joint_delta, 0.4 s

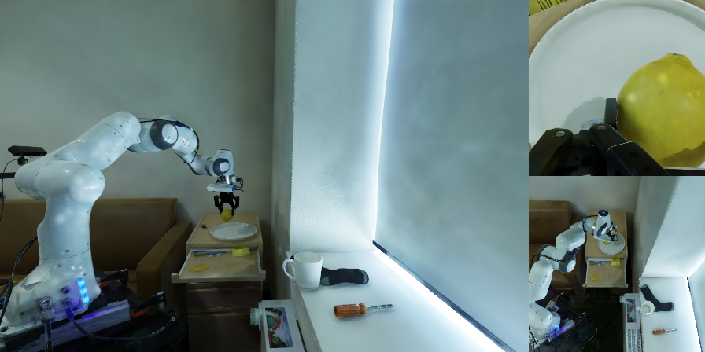R joints 16 53 -7 -70 5 125 -12, 752 153 466, 4 2 -100, -34 94 0, 67. Camera -210 -839 844, 79 60 -13, 61 -79 -1

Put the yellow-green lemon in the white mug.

R503489496491494492500460
